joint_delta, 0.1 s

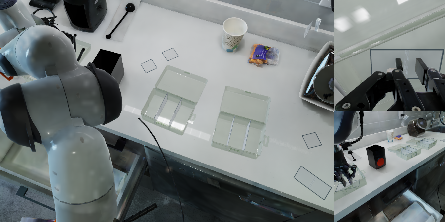R joints 6 37 28 -95 -21 126 -97, 587 335 21, 0 -1 -100, -65 -76 1, 22. Camera -1 -151 962, 45 4 -89, 9 -100 0

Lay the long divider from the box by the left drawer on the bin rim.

R501504500501498505505499
